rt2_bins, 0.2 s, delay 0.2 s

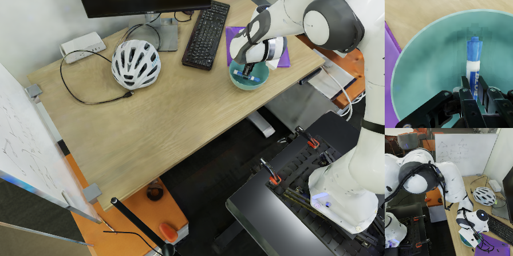R 530 -166 35, 1 0 -100, -42 91 -1, 16. Camera 121 510 987, 34 -30 -89, -65 -76 1

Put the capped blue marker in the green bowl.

0 127 128 129 129 130 127 152
